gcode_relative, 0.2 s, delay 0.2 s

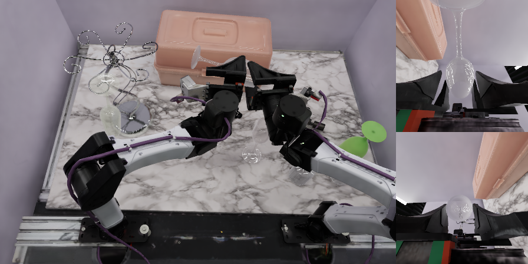R 346 -82 329, 100 9 -1, -1 -2 -100, 67. L 359 -40 325, 100 -8 -1, 1 0 100, 91. Camera -170 86 936, 49 -3 -87, 0 -100 3

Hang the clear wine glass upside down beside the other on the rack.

T1 G91 G1 X0.0 Y0.0 Z0.0 A0.0 B0.0 C0.0 S26.0
T2 G91 G1 X-0.9 Y-0.7 Z-2.5 A0.1 B0.2 C-0.3 S27.7
